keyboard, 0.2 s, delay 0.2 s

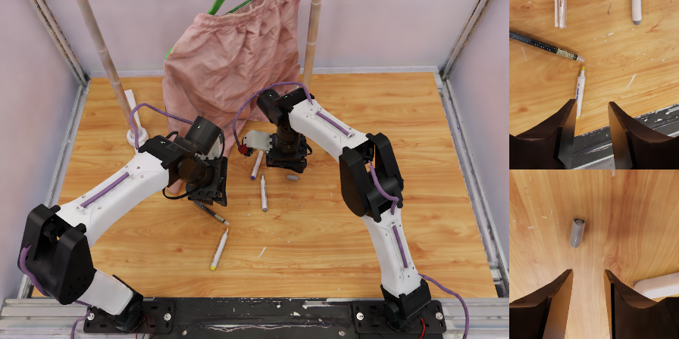R 86 923 550, -4 100 1, 0 -1 100, 33. L -112 848 414, 29 93 25, 95 -25 -15, 33. Camera 979, -2 86 50, 100 3 0

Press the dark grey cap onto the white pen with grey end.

R> a6 f7 s1 e4 x1 L> f1
